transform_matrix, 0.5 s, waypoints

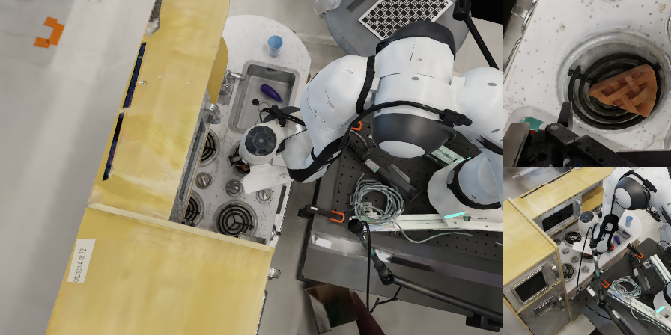R 540 22 69, 7 -11 -99, 84 53 0, 88. Camera 464 355 1353, 5 -23 -97, -96 -27 1
matrix: -0.530 0.845 0.070 0.540 0.837 0.535 -0.114 0.022 -0.134 -0.002 -0.991 0.069; gripper: 0.088

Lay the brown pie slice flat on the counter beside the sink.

matrix: -0.520 0.851 0.074 0.549 0.842 0.526 -0.119 0.020 -0.140 0.000 -0.990 0.028
